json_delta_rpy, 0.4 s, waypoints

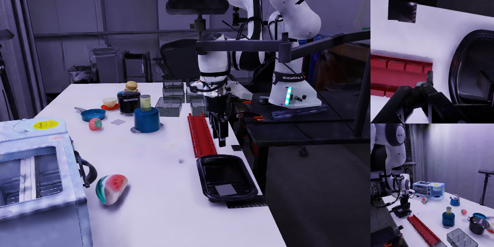R 344 371 82, -12 -2 -99, -17 99 0, 62. Camera 500 1313 534, -4 -92 -38, -100 5 0

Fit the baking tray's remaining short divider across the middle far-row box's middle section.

{"arm": {"position": {"x": 3.4, "y": 176.1, "z": -27.0}, "rotation": {"roll": 1.2, "pitch": -7.2, "yaw": -0.4}, "grip": 0.70}}
